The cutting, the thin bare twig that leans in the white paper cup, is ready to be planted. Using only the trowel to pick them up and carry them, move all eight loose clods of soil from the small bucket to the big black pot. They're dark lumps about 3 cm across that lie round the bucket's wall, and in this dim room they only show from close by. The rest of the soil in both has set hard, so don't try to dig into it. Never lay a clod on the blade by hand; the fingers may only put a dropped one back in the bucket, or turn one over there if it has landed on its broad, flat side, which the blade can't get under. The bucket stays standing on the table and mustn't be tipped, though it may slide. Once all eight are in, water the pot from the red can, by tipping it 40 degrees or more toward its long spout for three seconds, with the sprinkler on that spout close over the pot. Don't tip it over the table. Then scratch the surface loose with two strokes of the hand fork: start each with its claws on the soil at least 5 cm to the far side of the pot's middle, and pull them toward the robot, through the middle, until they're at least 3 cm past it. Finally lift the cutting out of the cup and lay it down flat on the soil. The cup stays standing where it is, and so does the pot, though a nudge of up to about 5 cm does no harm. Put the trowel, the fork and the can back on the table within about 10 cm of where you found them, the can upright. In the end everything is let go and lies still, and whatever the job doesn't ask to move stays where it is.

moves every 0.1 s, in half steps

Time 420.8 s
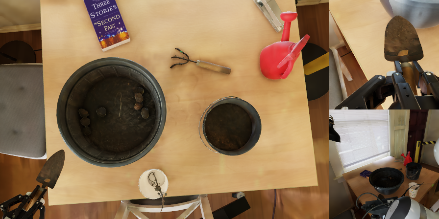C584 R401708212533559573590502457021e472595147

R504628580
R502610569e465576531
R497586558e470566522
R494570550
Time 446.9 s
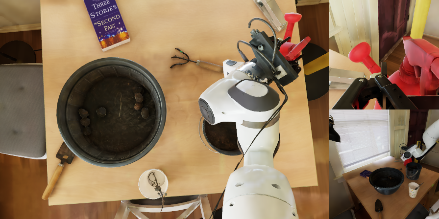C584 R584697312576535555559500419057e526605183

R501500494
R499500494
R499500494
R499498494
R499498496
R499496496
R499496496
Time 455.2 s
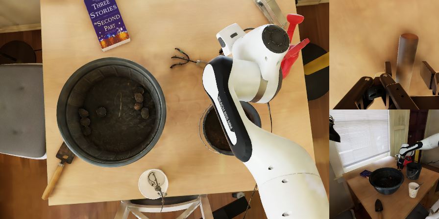C584 R532737306477597504478498402041e545633190

R504496517504502501460
R502494510502502500464
R502496502500502500474
R500496498500502500479
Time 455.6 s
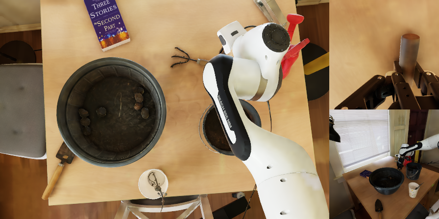C584 R533737308477597506477500403021e544635190

R499496496500502502479
R499496496500502502479
R499496496
R499496496
R501496496
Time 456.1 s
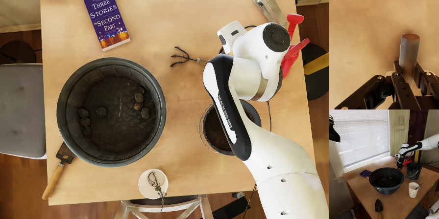C584 R533736308477597506477500403021e544635190

R501498496
R501498494
R499498496
R499498496
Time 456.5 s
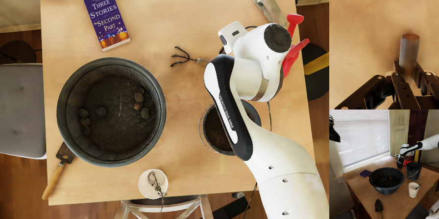C584 R533737308476597506476500403021e545635190

R499496496
R501498496
R501498496
R503496496
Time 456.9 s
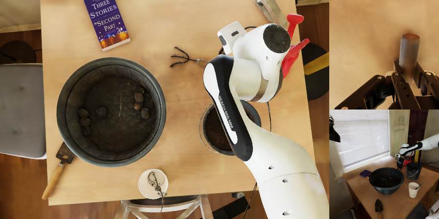C584 R532737308476597506477500403021e545635190

R502496498
R502498500
hold
hold
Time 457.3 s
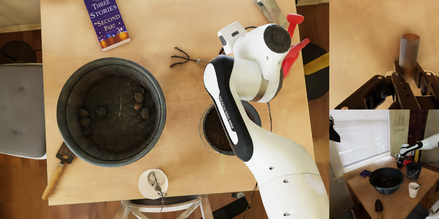C584 R532736307476597506477500403021e545634190

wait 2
R502486500
R502470500
R502426500
R500388498
R499348492
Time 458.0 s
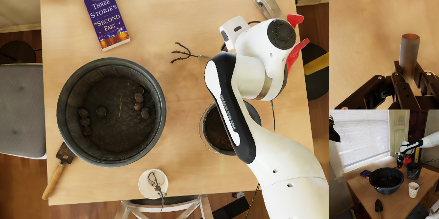C584 R533727310477597508476502403021e545629189

R496324485
R487318476494500501490
R480322469492502501490
R458342455492508501490
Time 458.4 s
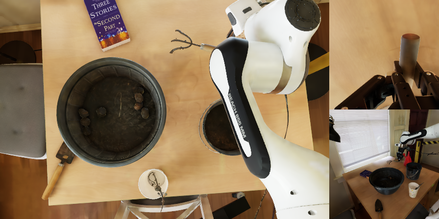C584 R532700309479597509475503403021e545615185

R439358446491514503490
R412380428491524503490
R394394413491532503490
R376410398492538501490
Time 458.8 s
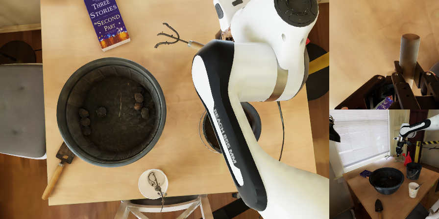C584 R520681303480598509463501407021e541599178

R367420393494542499490e438366404
R359434388496546499490e431378398
R357444387498550498490
R359456388498552498490
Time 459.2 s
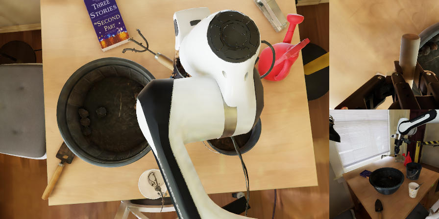C584 R498671288483598510443499418021e532584166

R361464390500552498490
R361478392502552500490
R358486397502552500490
R358502399504552501490
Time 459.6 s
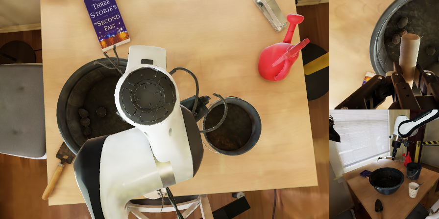C584 R476670272488598513423498436021e523574154

R359512406504552501490
R362524412506550499490
R363532416506548499490
R377532431506542501490
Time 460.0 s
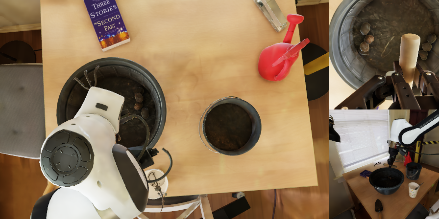C584 R455675256493598516409500458021e517571148

R389528443506538503490
R418514465506528503490
R442504485506520503490
R463494502506510503490
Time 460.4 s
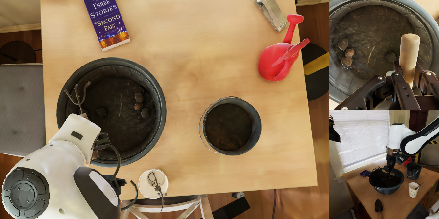C584 R443680247495598518404500472021e513571147

R478490513506504501490
R483488518
R483486518
R481486515
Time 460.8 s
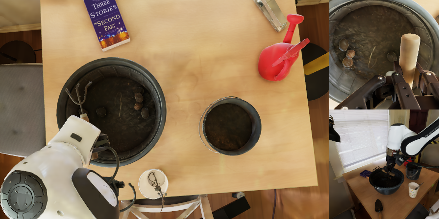C584 R443680247496598519404501474021e513571147

R480486513
R480486513
R484488512
R490492511
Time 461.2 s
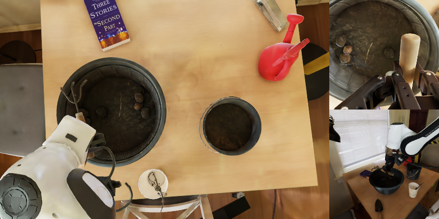C584 R441679248495598521404501473021e512571146

R497498508
R499504504
R500506502
R500508500
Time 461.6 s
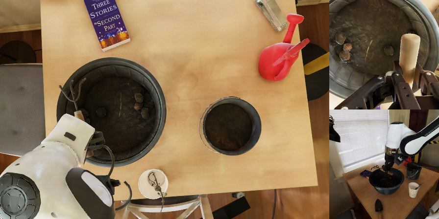C584 R441678249495598521404501473021e512572147

R500506500
hold
hold
hold
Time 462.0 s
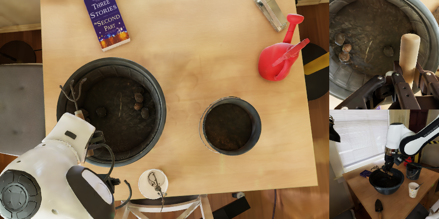C584 R441679249495598520404500473021e512572148

hold
hold
hold
hold
R512504498494500499490
